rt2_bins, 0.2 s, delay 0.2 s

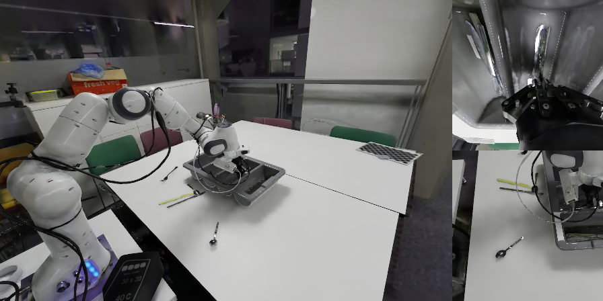R 733 -74 55, 26 -1 -96, 0 100 -1, 8. Camera 51 -684 650, 63 65 -42, 69 -72 -7

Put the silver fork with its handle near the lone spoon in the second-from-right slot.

0 128 128 128 128 128 127 191
